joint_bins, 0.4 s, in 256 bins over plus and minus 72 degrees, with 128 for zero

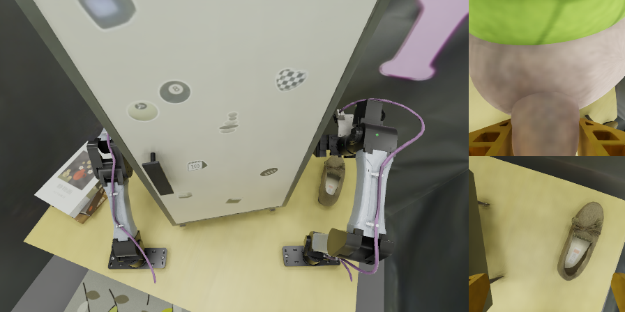R joints -13 76 97 -84 -7 -12, 268 -352 315, 47 1 -88, 0 -100 -1, 93. L joints 4 135 125 -70 33 -33, 499 256 123, 19 -54 -82, 52 -66 55, 39. Camera -167 -25 985, 52 -1 -85, -2 -100 1

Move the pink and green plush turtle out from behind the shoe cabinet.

128 128 128 128 128 128 255 137 128 127 128 128 130 87
